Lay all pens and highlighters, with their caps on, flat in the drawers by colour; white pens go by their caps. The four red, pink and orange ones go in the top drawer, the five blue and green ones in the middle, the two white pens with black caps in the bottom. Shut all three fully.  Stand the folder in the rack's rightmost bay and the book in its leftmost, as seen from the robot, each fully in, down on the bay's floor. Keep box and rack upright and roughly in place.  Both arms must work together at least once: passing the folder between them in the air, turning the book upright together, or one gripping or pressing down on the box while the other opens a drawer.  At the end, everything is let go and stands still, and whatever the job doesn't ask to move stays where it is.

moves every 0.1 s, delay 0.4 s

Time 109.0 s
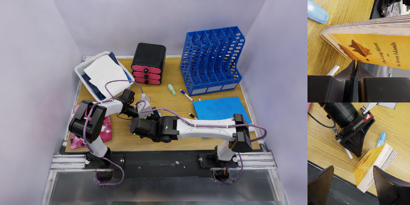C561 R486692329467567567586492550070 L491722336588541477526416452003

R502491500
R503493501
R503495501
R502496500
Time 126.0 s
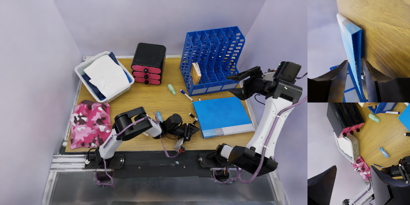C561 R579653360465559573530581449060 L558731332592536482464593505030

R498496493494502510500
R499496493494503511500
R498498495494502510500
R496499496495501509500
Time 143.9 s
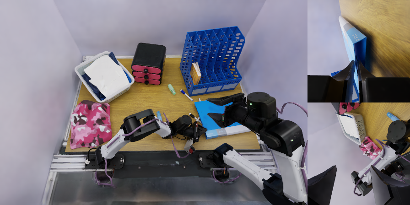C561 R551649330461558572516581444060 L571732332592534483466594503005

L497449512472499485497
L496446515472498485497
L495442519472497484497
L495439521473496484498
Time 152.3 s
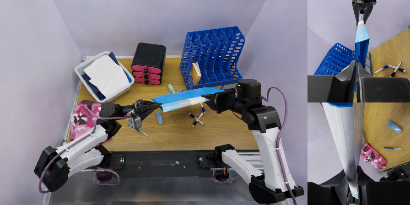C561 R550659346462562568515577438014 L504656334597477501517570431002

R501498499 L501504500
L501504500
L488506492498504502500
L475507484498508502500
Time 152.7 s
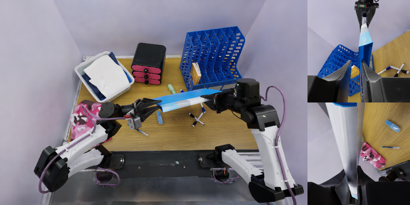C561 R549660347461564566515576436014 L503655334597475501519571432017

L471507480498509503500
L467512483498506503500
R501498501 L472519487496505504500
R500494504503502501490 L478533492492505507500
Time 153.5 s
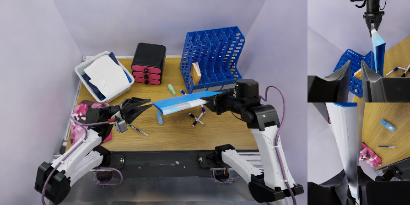C561 R550662345462566564518574435014 L491647331595470498523576439017

R498492504503501502490 L494534501487503507500
R499494503503501502490 L494534502487502507500
R499495501 L494535503486502507500
R499497500 L494535503486502506500
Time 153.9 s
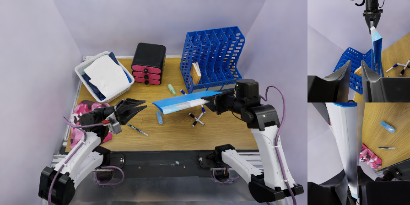C561 R550662346463566565517574435014 L486649330596471498522577440017

R499498498 L496534503486502506500
R499499498 L499532502486503506500
R499500498 L501532502486503506500
L502532503485503506500
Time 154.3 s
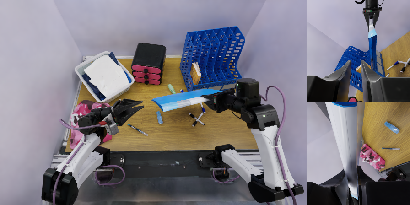C561 R550661347462564567515575436014 L483649330596471499523578441017

L503533505485503506500
L503533506485503506500
L502528505486502506500
L501518503491501504500
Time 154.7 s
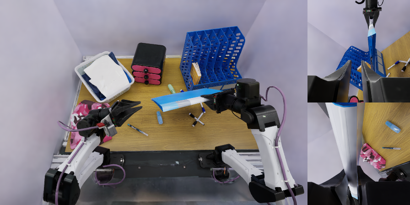C561 R550660347462563567515576437014 L482649330596470499524578443017

L501508501495501502500
L501504500
hold
hold
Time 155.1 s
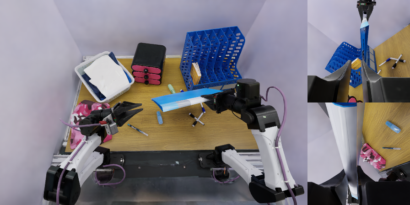C561 R550660347462563567515576437014 L482656331597475500519573434017

hold
R510497501503496494490
R519494502508493488490
R528489503512490482490
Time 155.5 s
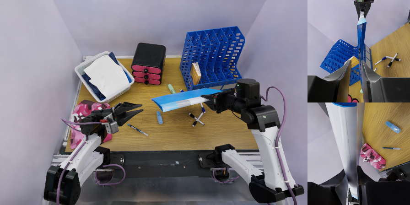C561 R550660347462563567515576437014 L483658331597476500518571432017

R532487503513488479490
R530488500513486478490
R529489499512485478490
R527491498512484477490
R525489498512483478490
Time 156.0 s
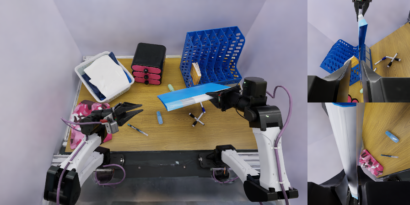C561 R558656350469560574525580446014 L483658331597476500518571431017

R524489499512483478490
R524488500512483478490
R524488500512483478490
R524487501513483479490
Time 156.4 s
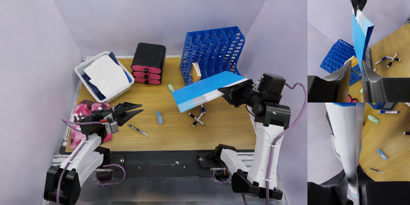C561 R570652352478555581545579458014 L483658331597476500518571431017

R524487501513483479490
R523487502514483479490
R523485503514483479490
R524484504515483479490
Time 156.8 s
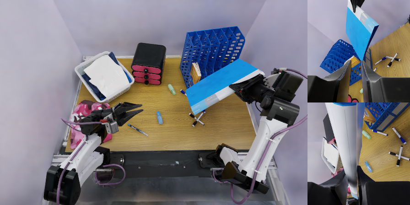C561 R580648354483550585562572470014 L483658331597476500518571431017

R526484508516484479490
R527486511516484479490
R528490514516485479490
R529493516516486480490
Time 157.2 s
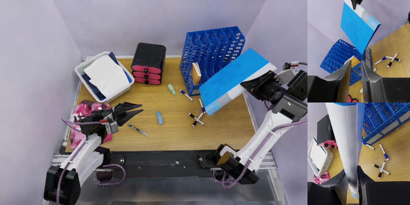C561 R591645356486543589577561483014 L483658331597476500518571431017

R531497519517486479490
R532503522517486479490
R531510524516486480490
R531512525515487481490
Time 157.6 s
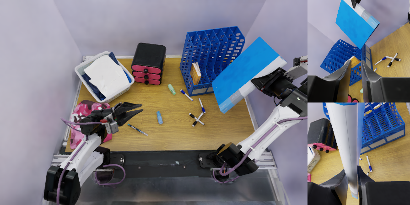C561 R602642359486535593589546496014 L483658331597476500518571432017

R529511523515488481490
R526508521514489483490
R520505516512491486490
R516503513510492487490
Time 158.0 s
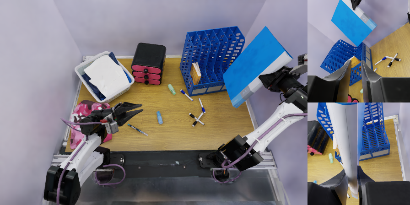C561 R613644365484525595595528509014 L483658331597476500518571432017

R513503510509492488490
R512503508508493489490
R511506506506494491490
R508507503504495495490
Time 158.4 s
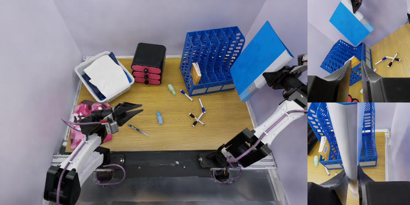C561 R621647372481517597598513517014 L483658331597476500518571432017

R506508502502496497490
R505510501501496498490
R506513502501496499490
R507515502500496499490
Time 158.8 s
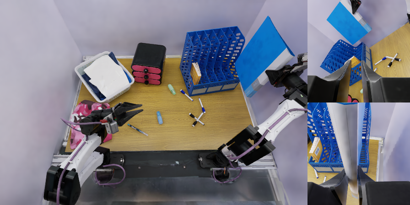C561 R624646375478512597598501522014 L483658331597476500518571432017

R506514501500497500490
R505512499
R502509498
R501508497
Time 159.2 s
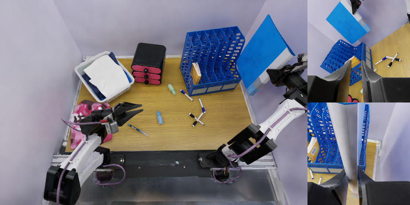C561 R625647377477511597597497523014 L483657331597476500518571432017

R501509497
R501509496
R501509497
R500507498
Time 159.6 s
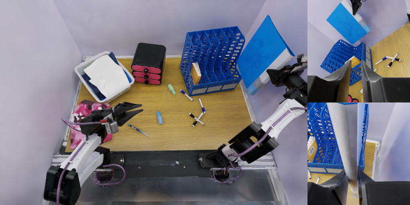C561 R627648377477510597597496524014 L483657331597476500518571432017

R499505499
R498503499
R499502499
hold
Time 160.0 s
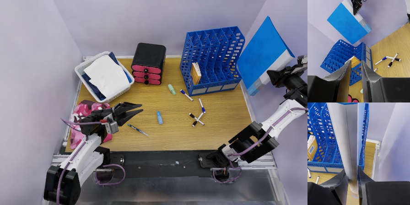C561 R627649377476510596597496525014 L483657331597476500518571432017

hold
hold
hold
hold
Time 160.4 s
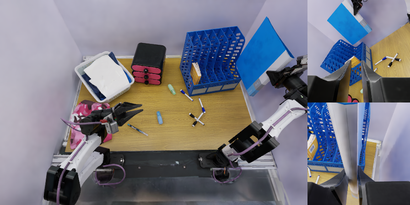C561 R627650377475510596597496526014 L483657331597476500518571432017

hold
hold
R501498508 L500507514497493498500
R502496514501501499490 L500514527493486496500
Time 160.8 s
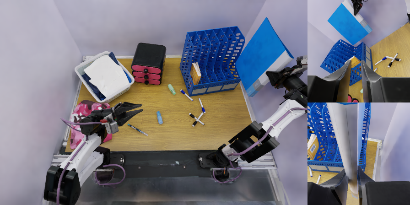C561 R627650376474511596597498526014 L483657331597476500518571432017

R502496520501500499490 L500522538489481494505
R501492524502500497490 L500526543487478493505
R500487525504500496490 L500527545487477493506
R501483525505501495490 L499526546488476493500
R502481528505502495490 L499525545487476493505
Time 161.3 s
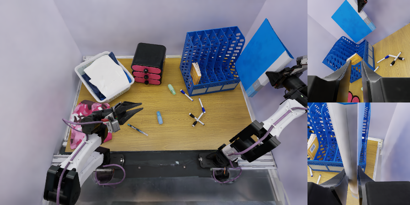C561 R627652378474511596597499526014 L482660335596473508524568431018

R502481531505502495490 L497522543489475492500
R501482536504503496490 L496517540491475492505
R499484539504504496490 L495512537493475491500
R498485543504504496490 L495509536494476490500
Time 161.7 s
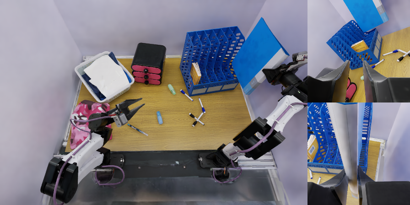C561 R627654384472512595596501528014 L483669347590471531542556429024

R498484545505504496490 L495507535495476490500
R498483548505504496490 L493506535495475489505
R498482549506504496490 L493501535495475488505
R498481546506504496490 L494496536496476487506
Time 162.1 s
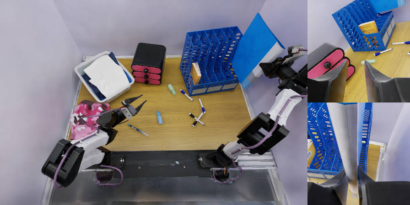C561 R625654395471513595596501530014 L484682360578476558563540433029

R497480541507504496490 L497491537497476486500
R498479535508503496490 L501488538498477485500
R498476531509503496490 L503490537497478484500
R499481523509502495490 L503494537496479484505
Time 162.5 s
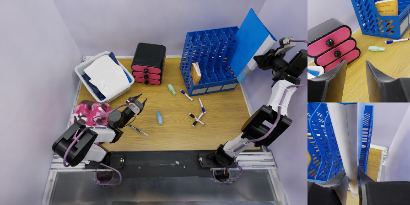C561 R623656407470514594595501530014 L483694369563485577576532444034

R499487516510502495490 L504496537496479484505
R499495510509502495490 L506499537495479485506
R500502508509502495490 L507505537493479486500
R500509507507502496490 L507511537491479486505
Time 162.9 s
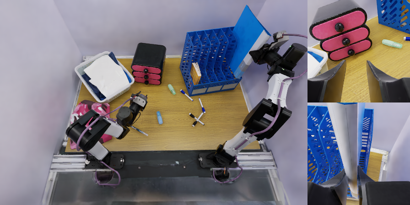C561 R622658416470515594595501531014 L481700379541492591589524461037

R500509507508502495490 L505516536490478487500
R500514507508502495490 L506519535490479488505
R500521507508502494490 L506520533490480489500
R501515508507502494490 L507514525493486490500
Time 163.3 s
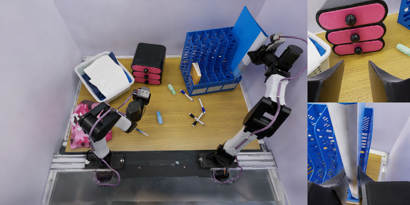C561 R622662418470513594595499531014 L481705390518497598597514482043

R501517508506502494490 L508509523494489491500
R501518509506502494490 L509506523496491491500
R501516507506502494490 L511501523498493491500
R500516507506502495490 L514498523500495492500
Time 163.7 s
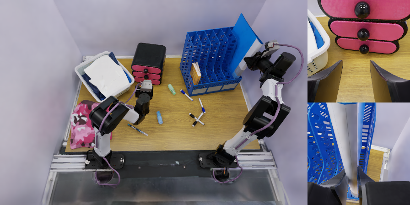C561 R621673418470514594595500531014 L480713400496508600600507504048

R501514507505502496490 L514495523501496492500
R500513506505502496490 L513491520502498493500
R500514506504502497490 L510488516503499493500
R500507506504502497490 L507488511503500494500
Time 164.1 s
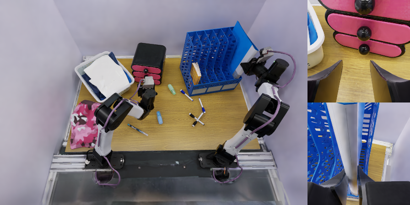C561 R621683418470515594595500531014 L481718404486514598599504513048

R500502506503502497490 L507488510503500494500
R500501506502502497529 L507487511504501494500
R500501505502502498529 L508486511504501494500
R500501505502502498526 L507487510504501495500
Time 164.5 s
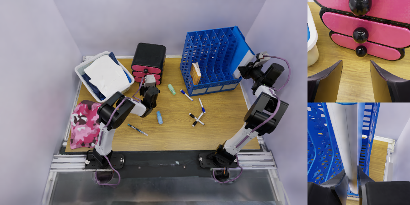C561 R621689417470515594595500531014 L483719407483516597599503517048

R500502505501502498500 L506492507503502496500
R499504504 L505497503501502498500
R499505502 L503499501
R500503501 L503499501
